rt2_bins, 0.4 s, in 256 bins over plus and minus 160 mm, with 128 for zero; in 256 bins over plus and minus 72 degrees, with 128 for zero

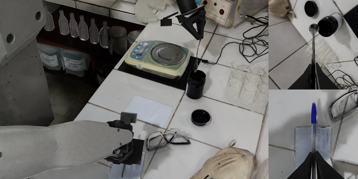R 479 -79 65, -9 40 -91, 97 25 1, 8. L 538 353 222, 56 -24 -79, -56 60 -58, 8. Base. Head 0 59. Camera 728 -558 859, -30 65 -70, 90 43 0

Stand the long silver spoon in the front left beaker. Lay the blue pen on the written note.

0 127 128 127 128 128 128 255 153 140 130 157 129 129 255 128 128 128 128 128
